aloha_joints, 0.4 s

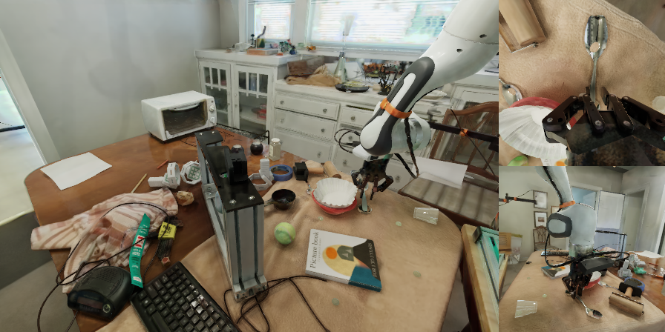R joints -25 29 -9 -136 15 163 -150, 394 -282 29, -1 3 -100, -98 -20 0, 29. Camera 381 537 573, 46 -73 -51, -85 -53 -1
[-0.432, 0.505, -0.157, -2.372, 0.267, 2.844, -2.610, 0.33]

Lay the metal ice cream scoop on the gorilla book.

[-0.422, 0.539, -0.159, -2.370, 0.247, 2.900, -2.582, 0.33]
